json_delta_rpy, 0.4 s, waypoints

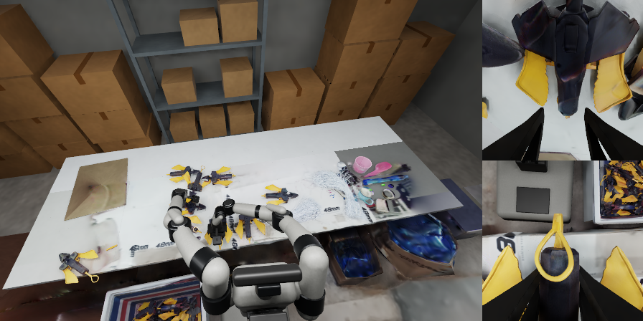R 295 184 71, -37 -1 -93, -6 100 1, 33. L 543 424 77, 18 26 -95, -98 16 -14, 42. Camera -109 60 1234, 63 -2 -77, -7 -100 -2

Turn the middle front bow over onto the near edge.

{"right": {"position": {"x": 2.1, "y": 0.4, "z": -18.1}, "rotation": {"roll": -0.2, "pitch": -0.1, "yaw": 0.1}, "grip": 0.17}, "left": {"position": {"x": -0.8, "y": 1.0, "z": -20.0}, "rotation": {"roll": -0.3, "pitch": 0.3, "yaw": -0.2}}}
